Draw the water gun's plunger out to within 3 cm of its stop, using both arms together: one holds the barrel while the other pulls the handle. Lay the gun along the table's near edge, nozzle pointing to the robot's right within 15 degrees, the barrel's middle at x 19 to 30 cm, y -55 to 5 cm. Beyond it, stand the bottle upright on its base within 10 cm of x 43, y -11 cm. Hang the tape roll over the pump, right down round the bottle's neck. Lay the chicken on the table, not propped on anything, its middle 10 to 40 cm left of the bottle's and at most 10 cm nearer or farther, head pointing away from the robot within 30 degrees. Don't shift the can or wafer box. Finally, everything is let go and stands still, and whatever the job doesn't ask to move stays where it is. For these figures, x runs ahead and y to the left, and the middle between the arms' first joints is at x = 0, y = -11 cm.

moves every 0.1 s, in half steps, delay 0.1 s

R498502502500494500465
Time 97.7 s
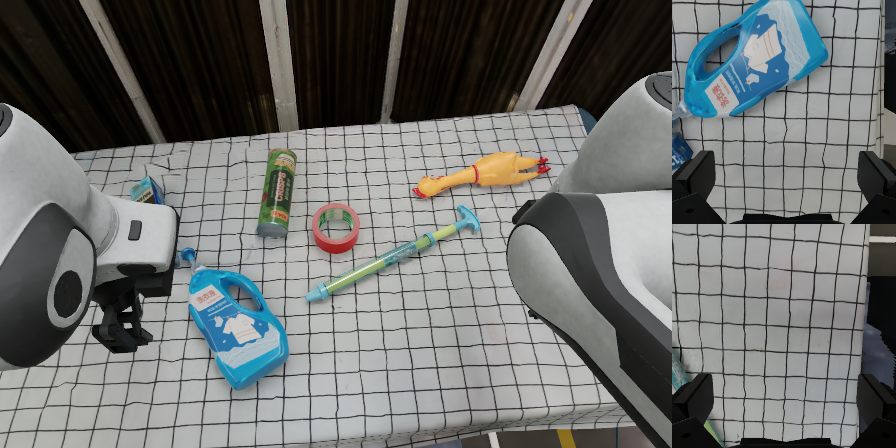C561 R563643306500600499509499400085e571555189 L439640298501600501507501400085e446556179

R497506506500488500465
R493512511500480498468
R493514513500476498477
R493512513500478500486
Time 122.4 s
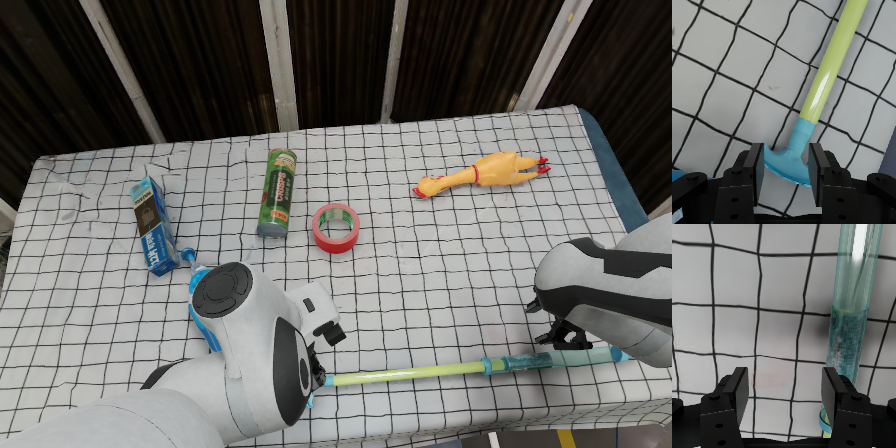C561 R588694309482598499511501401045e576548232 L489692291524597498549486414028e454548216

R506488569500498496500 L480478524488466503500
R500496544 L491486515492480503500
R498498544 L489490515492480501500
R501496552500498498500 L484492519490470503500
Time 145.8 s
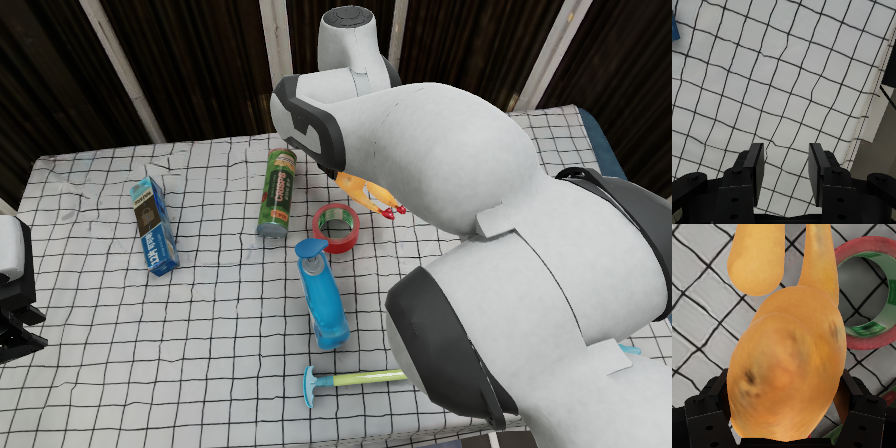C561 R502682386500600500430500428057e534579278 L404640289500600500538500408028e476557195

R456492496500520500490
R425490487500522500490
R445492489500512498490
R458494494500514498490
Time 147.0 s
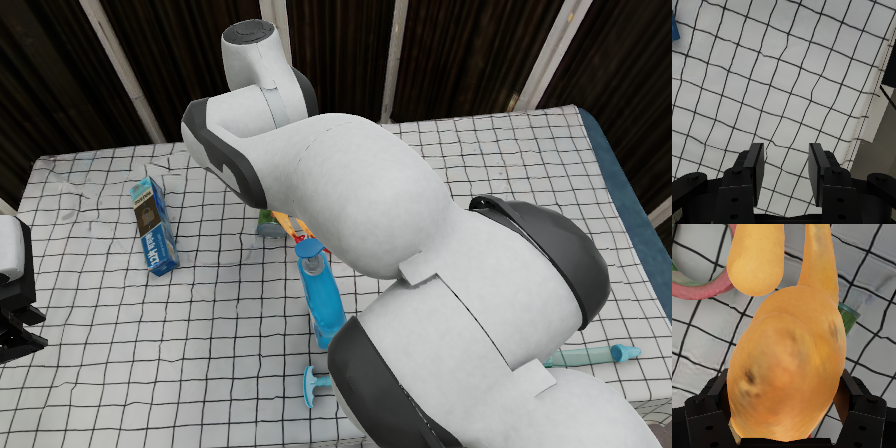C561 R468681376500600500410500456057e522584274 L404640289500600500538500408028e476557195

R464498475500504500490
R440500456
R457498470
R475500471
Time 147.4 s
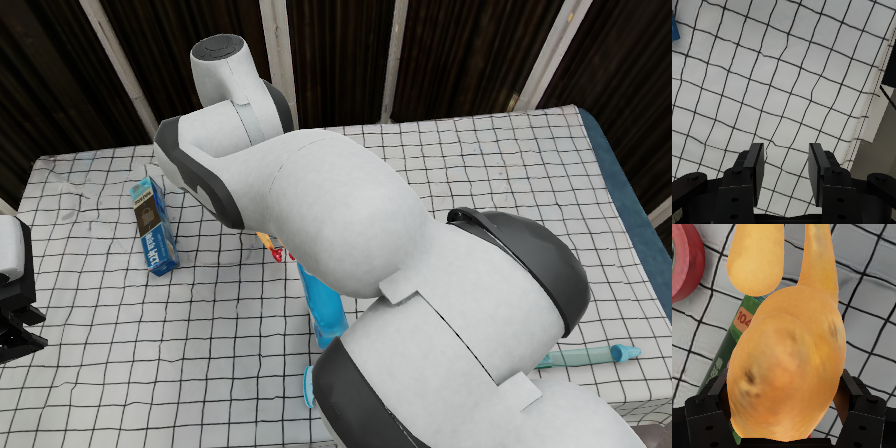C561 R459682369500600499409500458057e519584271 L404640289500600500538500408028e476557195

R479504462
R458506438
R468500457
R487500465
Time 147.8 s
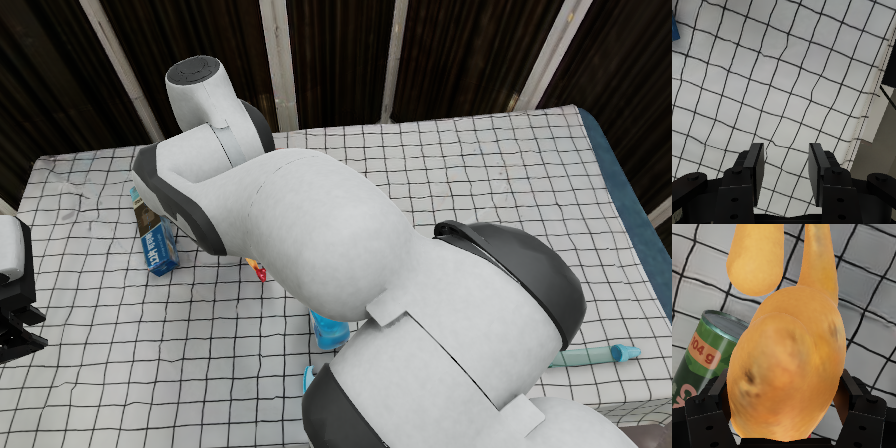C561 R452684359500600499409500458057e517582267 L404640289500600500538500408028e476557195

R494504457
R479508430
R479504450
R494504461
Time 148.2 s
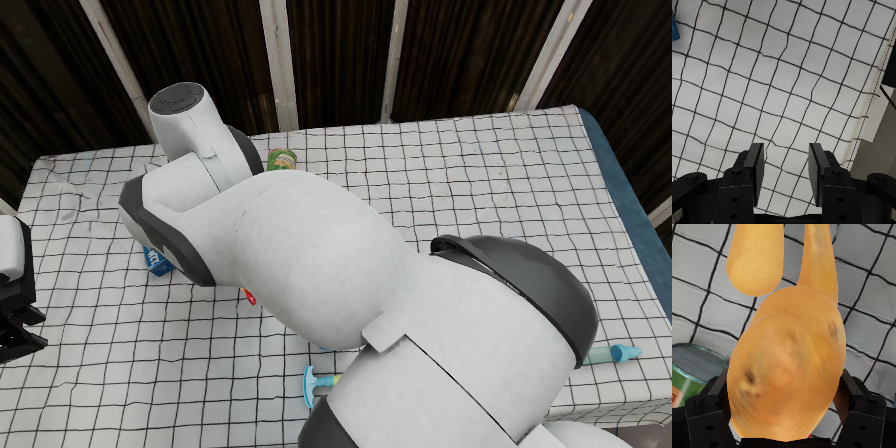C561 R448686349500600499409500458057e517578262 L404640289500600500538500408028e476557195

R502506456
R493510429
R489504449
R498506460
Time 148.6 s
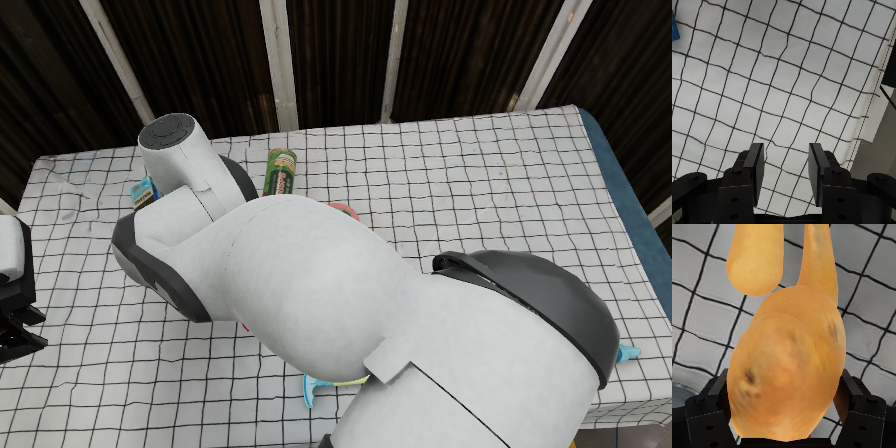C561 R447688338500600499409500458057e518574257 L404640289500600500538500408028e476557195

R504508456
R499514430e500478458
R495508449e493486463
R500510460
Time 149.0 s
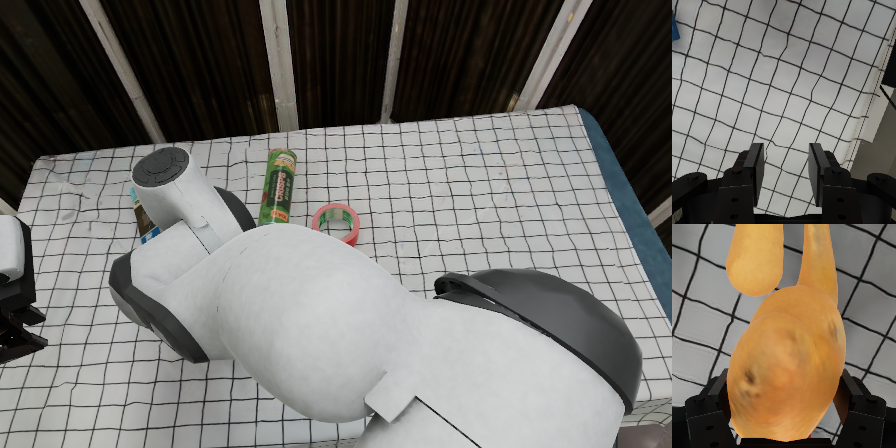C561 R447691327500600500409500458057e518571252 L404640289500600500538500408028e476557195

R506516456
R504522434
R497512451
R499514472
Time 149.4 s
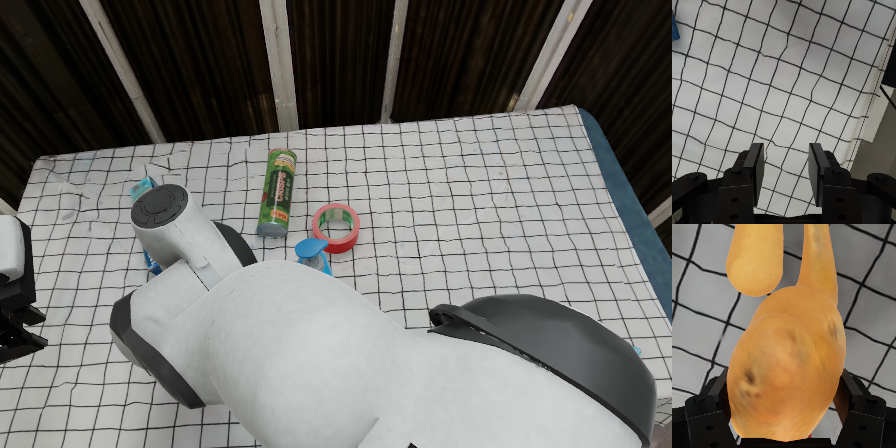C561 R447696316500600500409500458057e517569246 L404640289500600500538500408028e476557195

R503518484e488504483
R502526474e484506476
R496522474
R498514484
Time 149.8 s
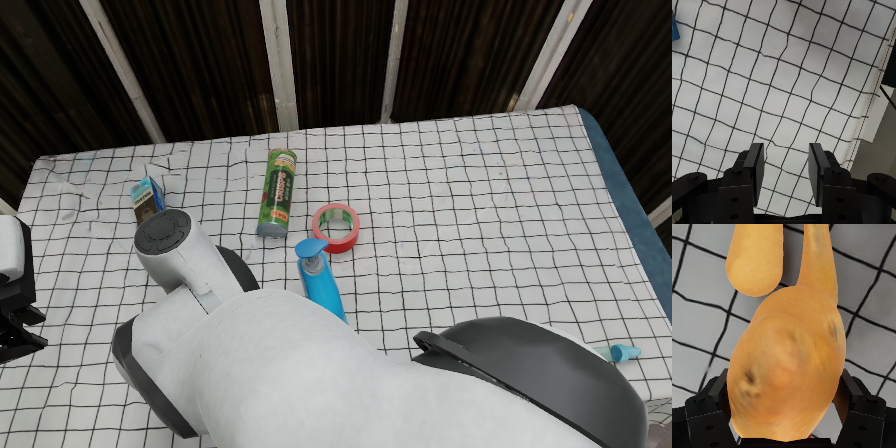C561 R448701310500600500409500458057e516570243 L404640289500600500538500408028e476557195

R502506496
R498508496
R496510496e487508487
R496512498e483512486
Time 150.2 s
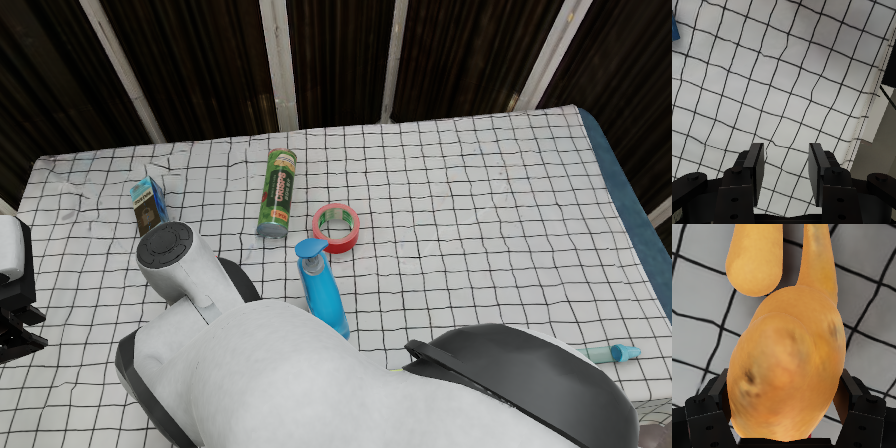C561 R448703308500600500409500458056e515570242 L404640289500600500538500408028e476557195

R496512500
R496510500
R498506502
R498504502
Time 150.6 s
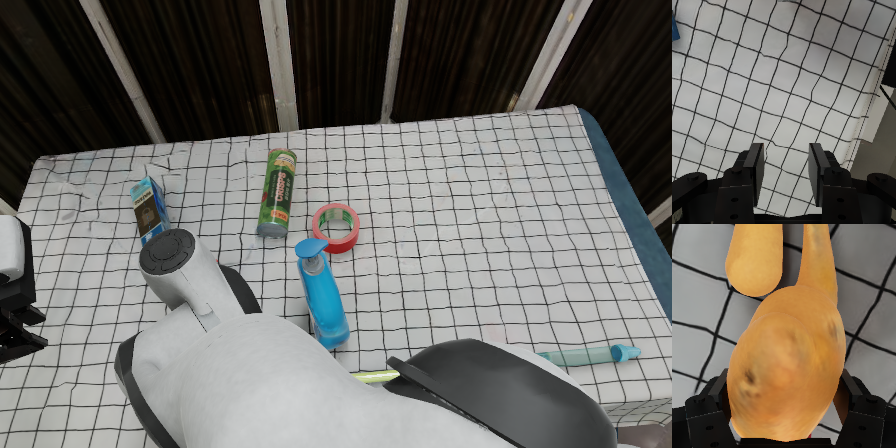C561 R448705308500600500409500458056e513572241 L404640289500600500538500408028e476557195

R498504502
R498504502
R498504502
R498504502
R498504502
R498504502
R498504502
R498504502500500500528
R498502502500500500528
R498502502500500500528
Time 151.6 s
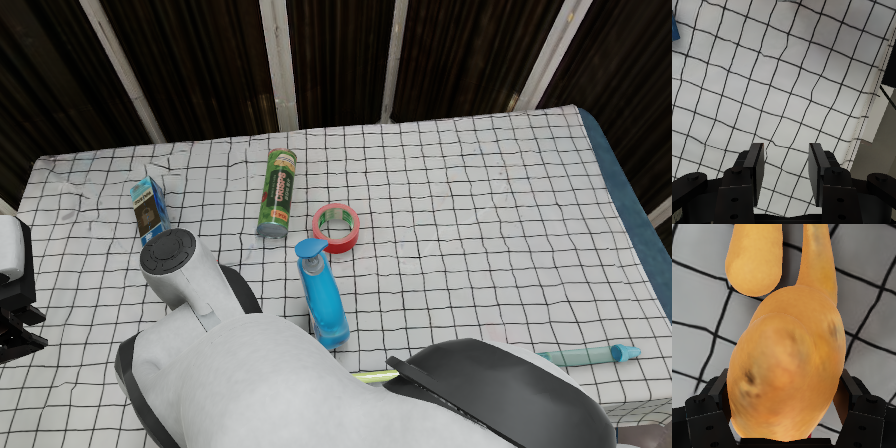C561 R448705308500600500409500458060e513572241 L404640289500600500538500408028e476557195

R496500502500500500522
R496498502500500500513
hold
hold
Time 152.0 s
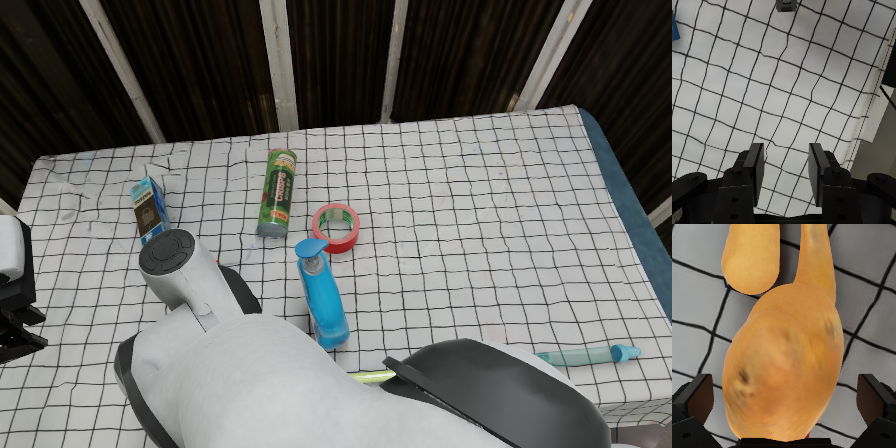C561 R448706308500600500409500458085e513572241 L404640289500600500538500408028e476557195

hold
R500482500
R500466500
R502428504500494500500
R505402509500490500500
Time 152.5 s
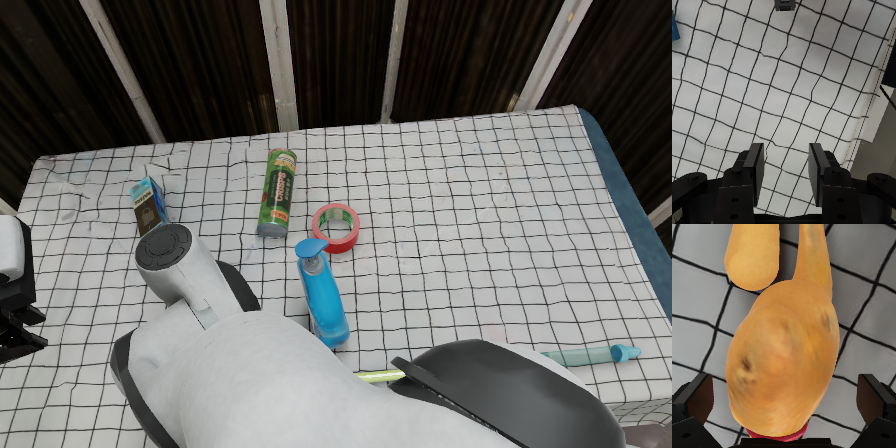C561 R447701308500600500410500457085e514570240 L404640289500600500538500408028e476557195

R515404534500480500500
R521420556500470498500
R524456569500470498500
R520474564500472498500
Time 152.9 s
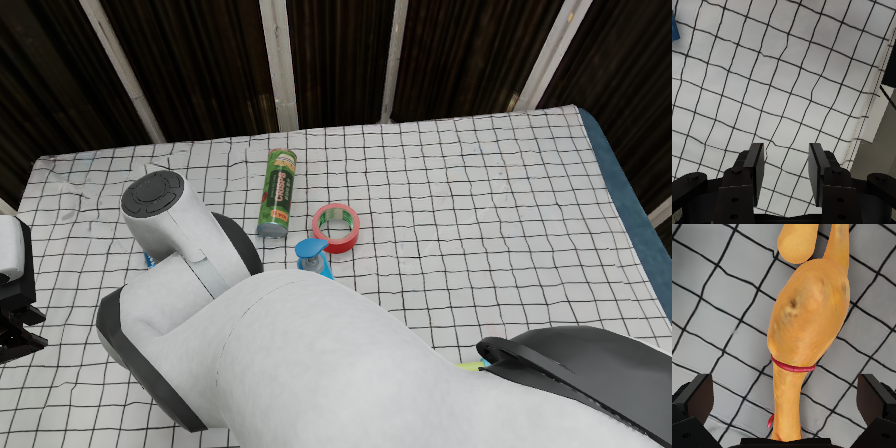C561 R450683317500600500418500443085e522564241 L404640289500600500538500408028e476557195

R517484558500474500500
R520490562500474500500
R526490565500474500500
R528494563500474500500
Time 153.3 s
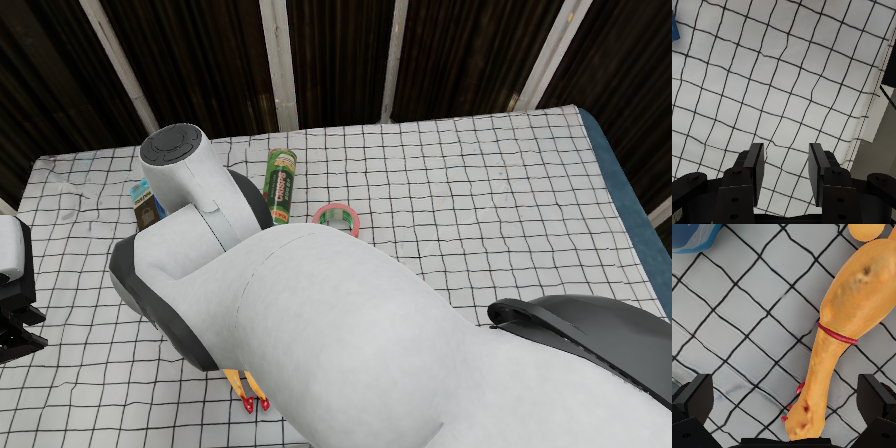C561 R455680330500600500431500428085e523565247 L404640289500600500538500408028e476557195

R531498557500474500500
R535502556500474500500
R539502556500474500500
R541504554498474500500
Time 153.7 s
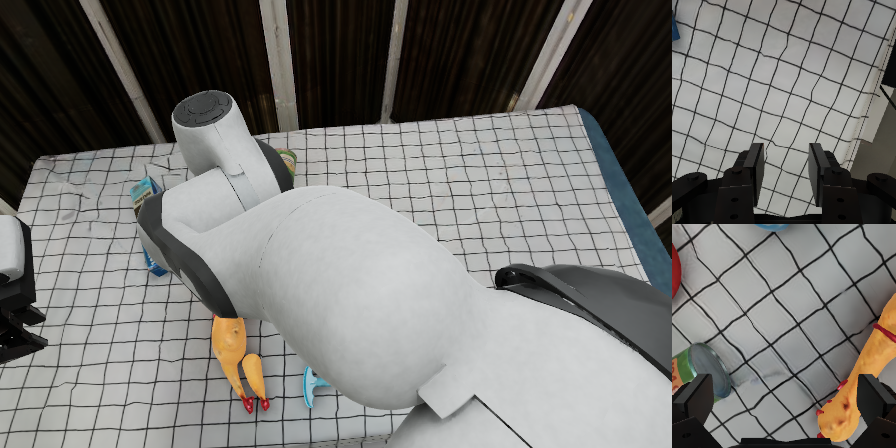C561 R462679342500600501446501416085e523567252 L404640289500600500538500408028e476557195

R541504552498474500500
R543506550500474500500
R546506549500474500500
R548508545500474500500
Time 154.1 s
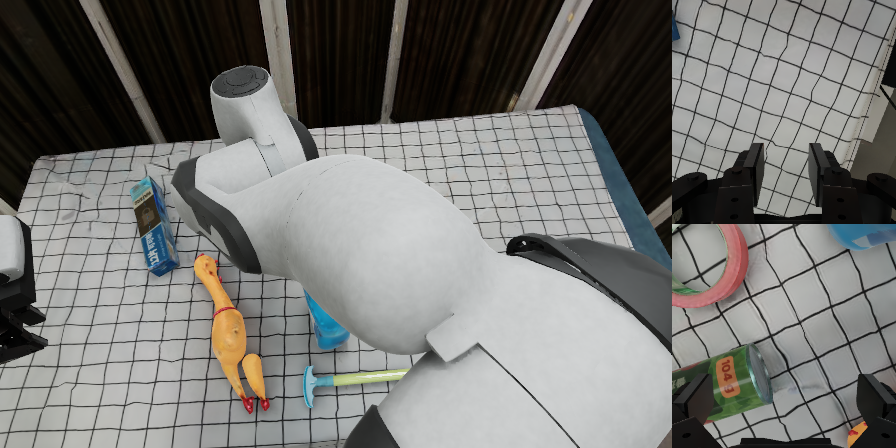C561 R472680353500600500463500407085e525569258 L404640289500600500538500408028e476557195

R550508545500476500500
R552508545500474500500
R552506545500474502500
R550508543500474500500
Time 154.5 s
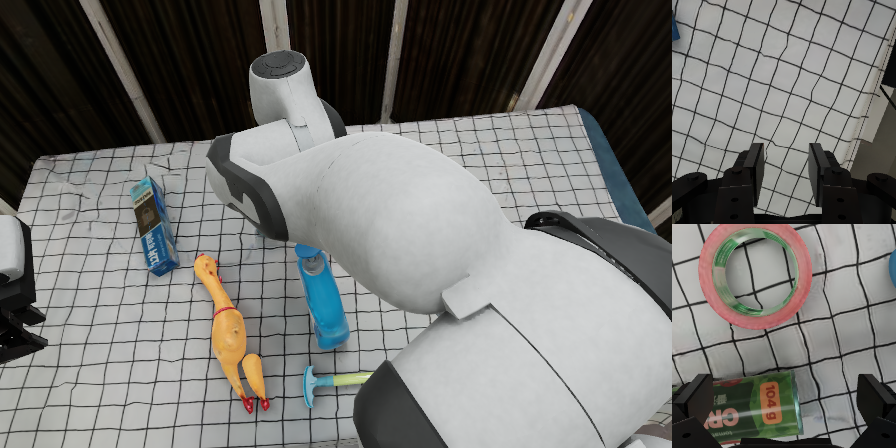C561 R483682363500600500481500402085e527570263 L404640289500600500538500408028e476557195

R547508537500476500500
R535506529500480500500
R530504523500486500500
R526502521500488500500
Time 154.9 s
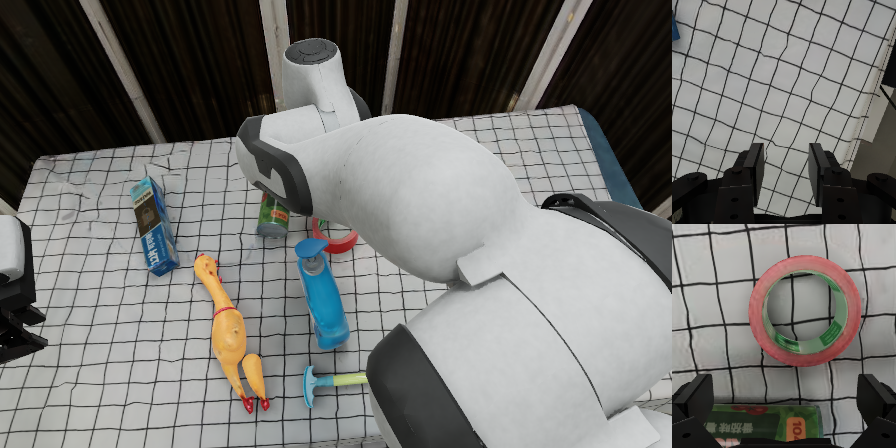C561 R492683370500600500497500400085e530572268 L404640289500600500538500408028e476557195

R521502516500490500500
R511502511500492500500
R509502507500494500500
R511502507500494500500
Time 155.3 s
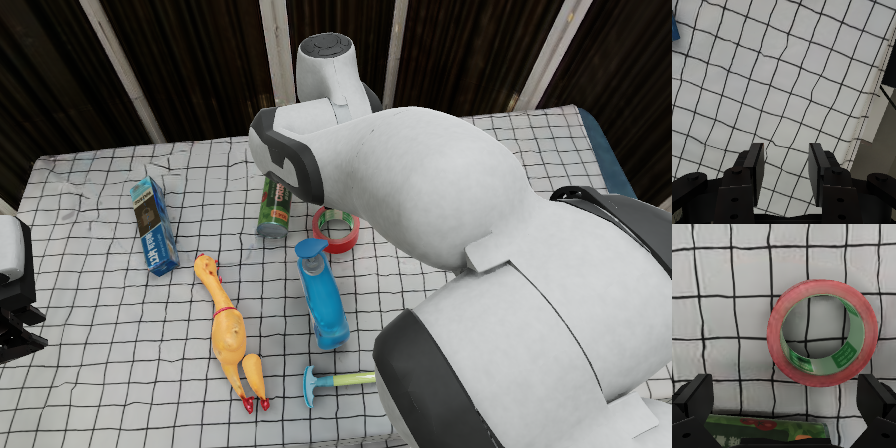C561 R496684373500600500503500400085e531573270 L404640289500600500538500408028e476557195

R513502509
R513502511500494500500
R509502509500494500500
R506502505
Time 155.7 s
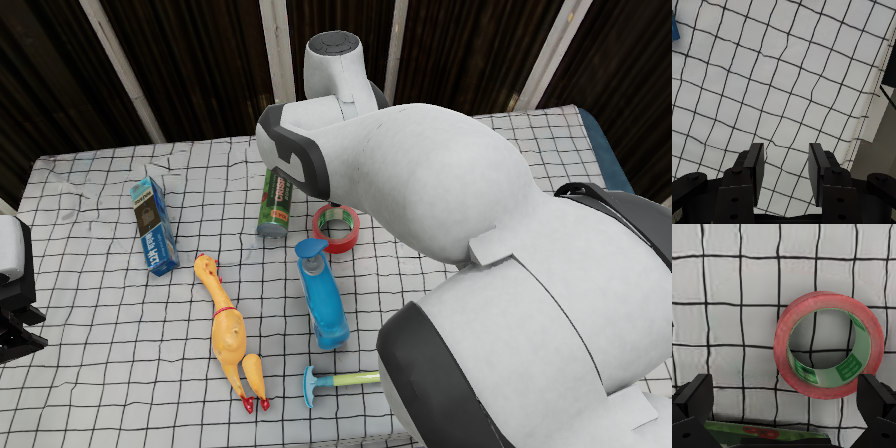C561 R499684375500600500507500400085e532573271 L404640289500600500538500408028e476557195

hold
hold
hold
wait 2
R500518502500498500460
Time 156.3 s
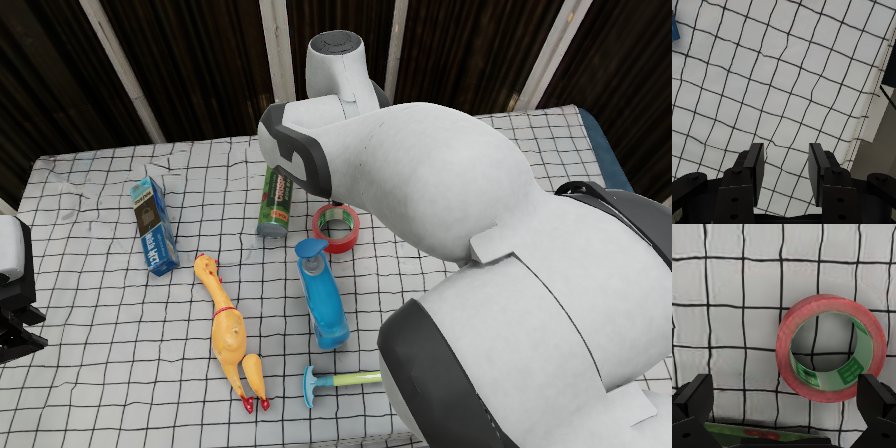C561 R499684375500600500508500400085e532574271 L404640289500600500538500408028e476557195

R500538502500498500460
R498558504500500500460
R496556502502500500465
R496542502502500500474
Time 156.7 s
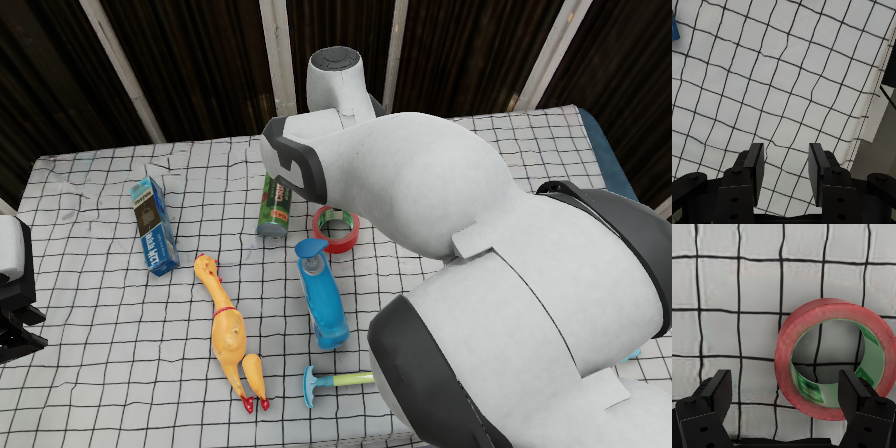C561 R499692375501600499509499400059e530576273 L404640289500600500538500408028e476557195

R498530502500500502483
R500520502500500502493
R500518504
R496516500
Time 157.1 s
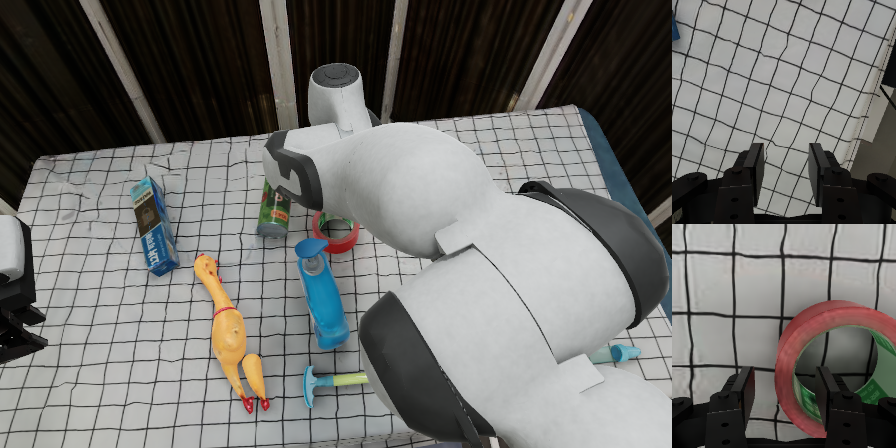C561 R499699375500600500509500400038e529580275 L404640289500600500538500408028e476557195

R496518500
R500516502
R500514502
R498514502
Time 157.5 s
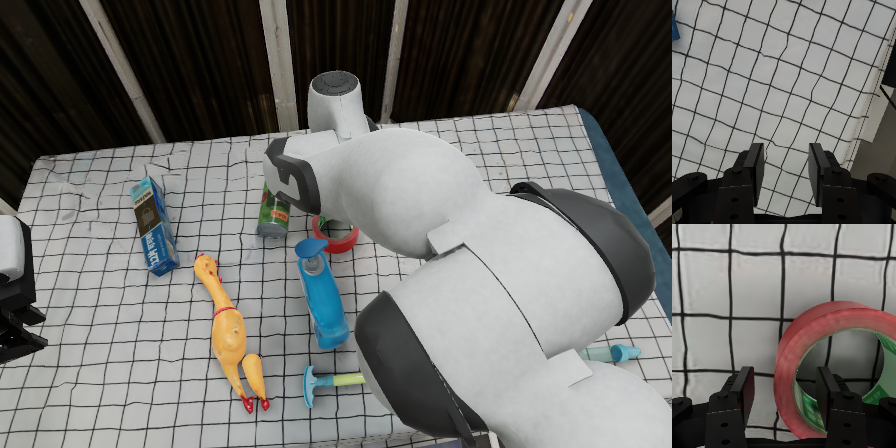C561 R499702375500600500509500400038e528581276 L404640289500600500538500408028e476557195

R498514500
R498508502
hold
hold
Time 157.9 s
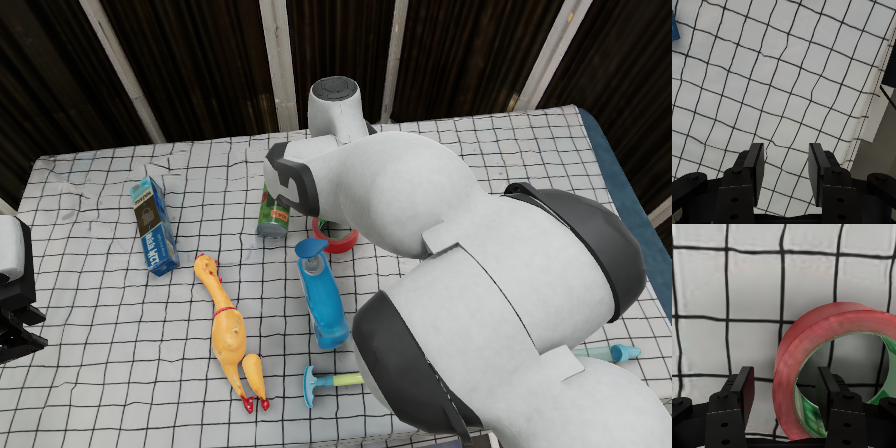C561 R499704375500600500509500400038e528582277 L404640289500600500538500408028e476557195

hold
hold
hold
R500500498500500500462
R500500498500500500462
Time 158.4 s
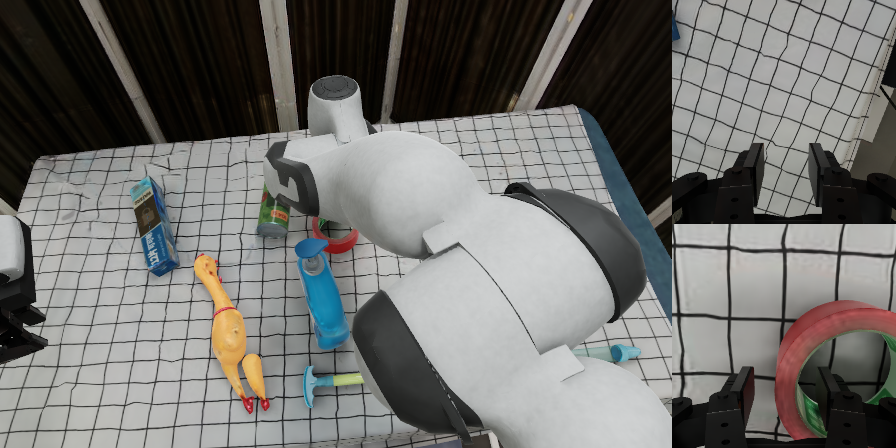C561 R499704375500600500509500400037e528582277 L404640289500600500538500408028e476557195

R500500500500500500465
R500498500500500500474
R500498500500500500483
R500500500500500500485
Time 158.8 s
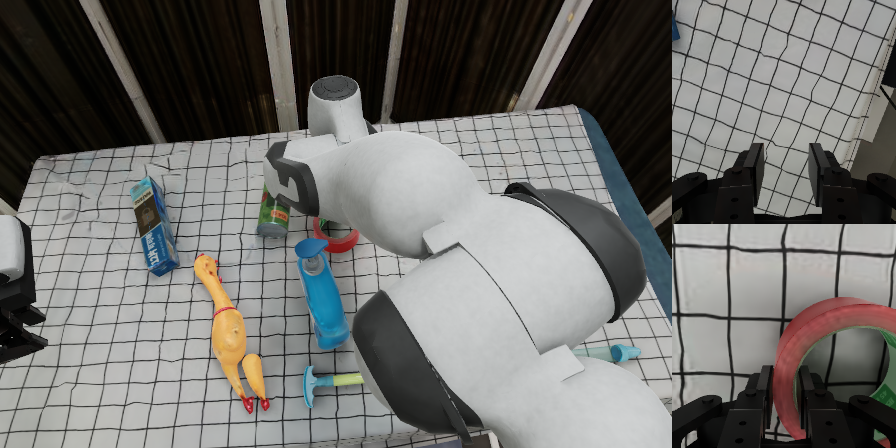C561 R498704375500600500509500400014e528582277 L404640289500600500538500408028e476557195

R500500500500500500485
R500484500500500500485
R500468498
R499432494500496500490
R499408488500494498490
